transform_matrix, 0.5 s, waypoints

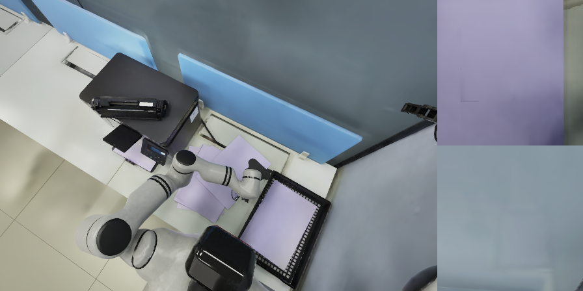R 526 -232 604, 62 9 -78, 13 -99 -1, 62. L 283 10 16, 0 0 -100, -27 -96 0, 31. Camera 132 38 1003, 29 16 -94, 49 -87 0
right matrix: 0.777 0.128 0.616 0.526 0.094 -0.992 0.087 -0.232 0.622 -0.010 -0.783 0.604; gripper: 0.062
left matrix: 0.962 -0.273 -0.002 0.283 -0.273 -0.962 -0.003 0.010 -0.001 0.004 -1.000 0.016; gripper: 0.031

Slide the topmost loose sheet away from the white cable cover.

left matrix: 0.962 -0.273 -0.003 0.283 -0.273 -0.962 -0.004 0.011 -0.002 0.004 -1.000 0.014; gripper: 0.030
